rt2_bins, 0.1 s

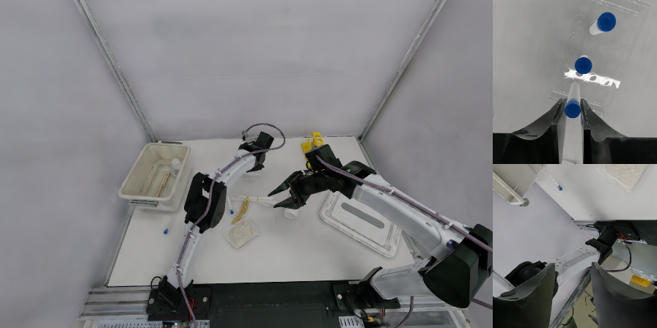R 244 -15 231, 15 70 -70, -67 -45 -59, 33. L 501 55 74, 63 15 -76, 22 -98 -1, 11. Camera -76 73 802, 63 0 -77, -2 -100 -2

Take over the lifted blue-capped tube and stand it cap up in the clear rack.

0 128 128 128 128 128 128 157 128 128 127 128 128 128 180
